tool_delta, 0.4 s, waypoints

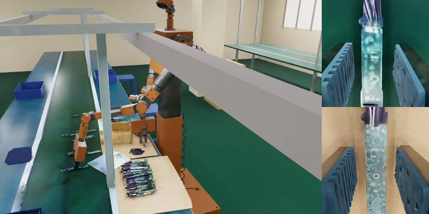R -117 854 1681, 0 100 0, -95 0 -32, 25. L -478 859 1382, -26 96 -9, -35 0 94, 25. Base. Camera 878, 0 34 94, 100 0 0

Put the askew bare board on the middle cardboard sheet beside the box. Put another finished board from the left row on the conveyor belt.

R498499495500501500505 L500501494500500500505 B499499500
